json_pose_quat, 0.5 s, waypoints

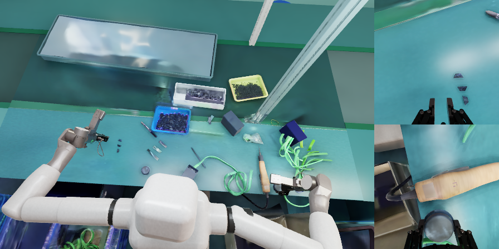R 170 -559 52, 2 19 -98, 98 -20 -1, 49. L 382 431 103, 33 -9 -94, -28 -96 0, 19. Camera 23 -46 1250, 38 1 -93, 6 -100 1
{"right": {"position": [0.170, -0.559, 0.052], "rotation": [0.068, -0.770, -0.630, -0.072], "gripper": 0.049}, "left": {"position": [0.382, 0.431, 0.103], "rotation": [0.023, 0.975, -0.142, 0.170], "gripper": 0.019}}

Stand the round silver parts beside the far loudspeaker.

{"right": {"position": [0.186, -0.550, 0.074], "rotation": [0.064, -0.770, -0.630, -0.076], "gripper": 0.033}, "left": {"gripper": 0.020}}
